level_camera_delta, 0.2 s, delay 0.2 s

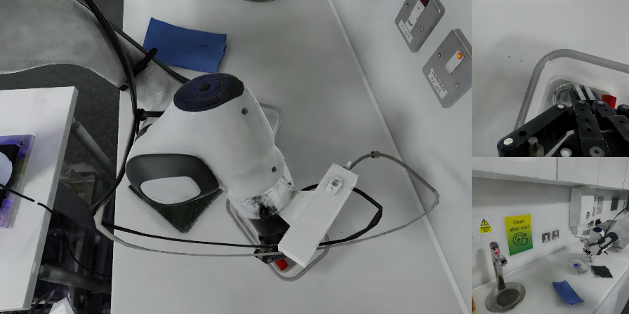R 101 533 93, 39 87 -31, -61 -1 -80, 4. Camera 555, 0 89 46, 100 0 0

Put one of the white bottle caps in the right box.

R497499503501500499513
